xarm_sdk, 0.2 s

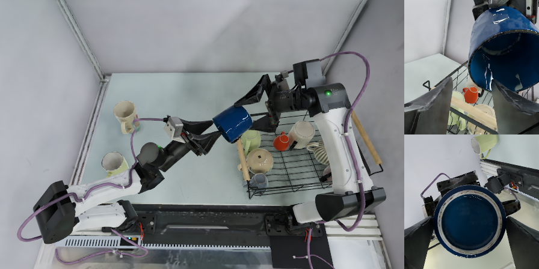R 241 -101 376, 23 83 -51, -30 -44 -84, 84. L 222 -8 330, 56 -75 34, -83 -51 23, 45. Camera -174 -3 966, 51 4 -86, 2 -100 -3
right.set_servo_cartesian([240.6, -101.0, 376.2, -121.3, 8.6, -20.6])
right.set_gripper_position(847)
left.set_servo_cartesian([222.0, -8.1, 330.2, 34.2, -65.5, 89.9])
left.set_gripper_position(454)

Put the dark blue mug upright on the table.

right.set_servo_cartesian([239.8, -101.2, 377.1, -121.4, 8.6, -20.8])
right.set_gripper_position(665)
left.set_servo_cartesian([230.3, -13.0, 348.4, 30.7, -63.0, 92.1])
left.set_gripper_position(461)
